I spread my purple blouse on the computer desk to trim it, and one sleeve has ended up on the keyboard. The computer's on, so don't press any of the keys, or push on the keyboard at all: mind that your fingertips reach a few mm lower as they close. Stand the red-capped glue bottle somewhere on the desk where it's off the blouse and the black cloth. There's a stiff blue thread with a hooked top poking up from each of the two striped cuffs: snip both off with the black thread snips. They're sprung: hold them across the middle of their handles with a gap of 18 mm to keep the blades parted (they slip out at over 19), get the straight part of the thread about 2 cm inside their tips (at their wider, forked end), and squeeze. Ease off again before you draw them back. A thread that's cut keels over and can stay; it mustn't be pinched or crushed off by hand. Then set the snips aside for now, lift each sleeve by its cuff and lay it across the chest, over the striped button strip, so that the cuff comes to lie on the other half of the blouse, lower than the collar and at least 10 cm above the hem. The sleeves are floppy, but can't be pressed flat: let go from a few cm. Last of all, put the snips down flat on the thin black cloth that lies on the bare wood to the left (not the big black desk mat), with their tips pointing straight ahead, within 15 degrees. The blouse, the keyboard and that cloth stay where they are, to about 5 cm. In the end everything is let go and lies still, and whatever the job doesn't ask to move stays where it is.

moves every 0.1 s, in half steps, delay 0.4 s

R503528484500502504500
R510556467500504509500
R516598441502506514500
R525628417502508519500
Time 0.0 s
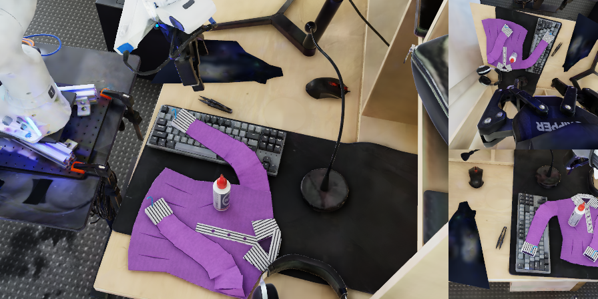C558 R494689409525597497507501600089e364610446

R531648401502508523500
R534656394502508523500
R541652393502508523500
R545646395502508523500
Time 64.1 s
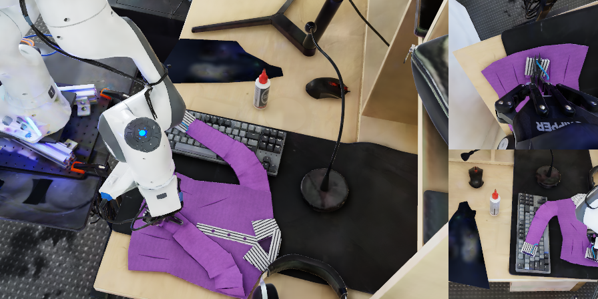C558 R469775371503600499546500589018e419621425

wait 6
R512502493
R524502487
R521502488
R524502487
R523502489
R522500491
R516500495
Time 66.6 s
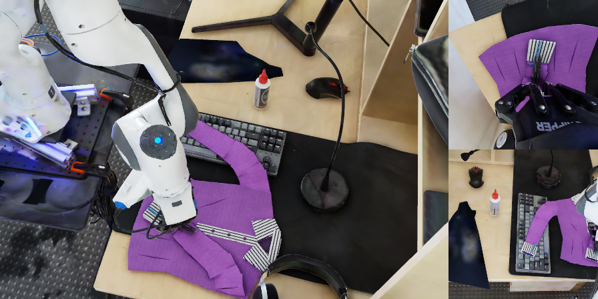C558 R477776366503600497544501590018e424624424

hold
hold
hold
hold
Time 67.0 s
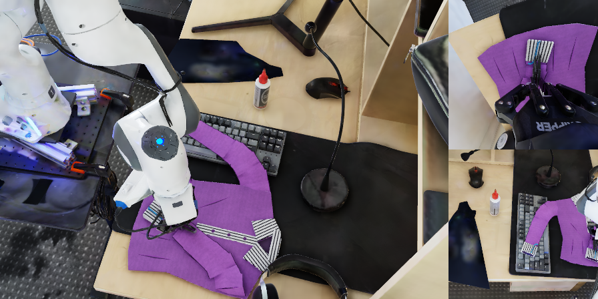C558 R478776367503600498547500589018e424624424

R502468505500498500500
R504438511500496500500
R514418558500484500500
R520408604498474499500
R524414652499464497500
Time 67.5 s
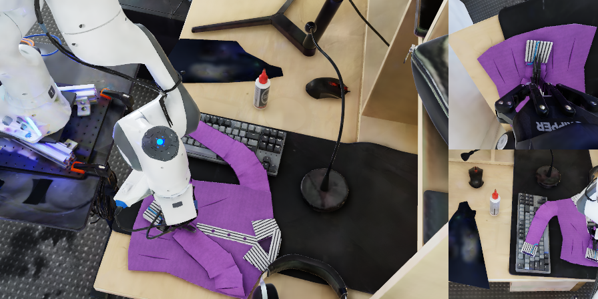C558 R478776367502600499547500588018e424624424

R518426681499458497500
R510444694501454498500
R507456695501450498500
R507472695499448497500
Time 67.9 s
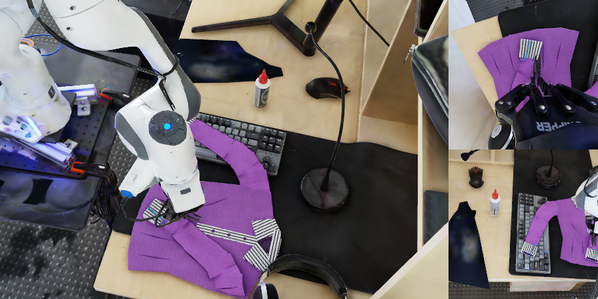C558 R483765376502600499538500593018e417619429

R510482694499446497500
R510488692499444497500
R514492690500444496500
R516494686498442495500
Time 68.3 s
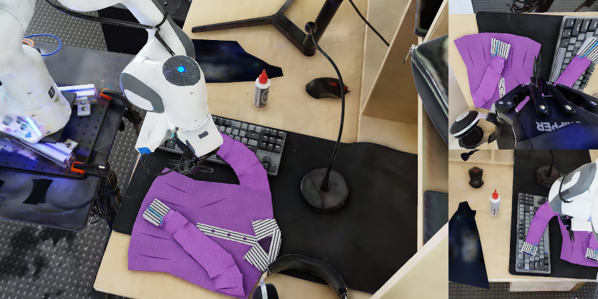C558 R488759404503600500514500599018e409614438

R519494683498442495500
R520496681498440495500
R526498680499440493500
R528532647499448493500
